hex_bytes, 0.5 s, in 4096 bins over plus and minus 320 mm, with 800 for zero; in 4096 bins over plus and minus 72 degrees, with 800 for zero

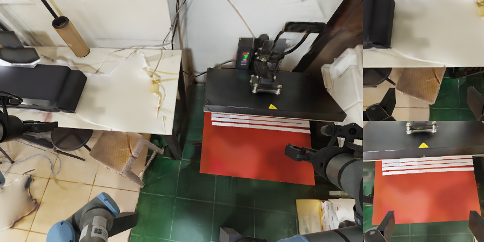R 324 596 142, 7 87 48, 99 1 -16, 88. L -521 608 251, 7 89 45, 99 -3 -10, 87. Camera 1183, -7 92 38, 100 7 0

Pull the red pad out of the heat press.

7F48F39758777FF8992CD800800800800800800009
